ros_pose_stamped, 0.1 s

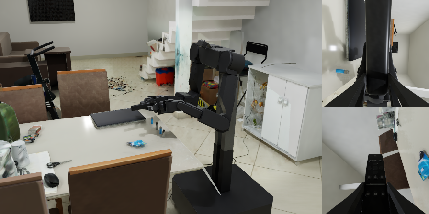R 480 -18 174, 84 53 8, -4 21 -98, 35. L 433 2 180, 38 -90 -22, 3 -22 97, 34. Camera 994 1682 813, -33 -88 -34, -94 35 0
right_pose: {position: {x: 0.4802, y: -0.0178, z: 0.1741}, orientation: {x: -0.558, y: 0.386, z: -0.286, w: 0.676}}
right_gripper: {position: 0.0346}
left_pose: {position: {x: 0.4328, y: 0.0016, z: 0.1801}, orientation: {x: 0.769, y: 0.132, z: 0.143, w: 0.609}}
left_gripper: {position: 0.0341}

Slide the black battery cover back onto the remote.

right_pose: {position: {x: 0.4812, y: -0.0200, z: 0.1735}, orientation: {x: -0.557, y: 0.388, z: -0.287, w: 0.676}}
right_gripper: {position: 0.0000}
left_pose: {position: {x: 0.4377, y: 0.0096, z: 0.1827}, orientation: {x: 0.771, y: 0.138, z: 0.153, w: 0.603}}
left_gripper: {position: 0.0000}
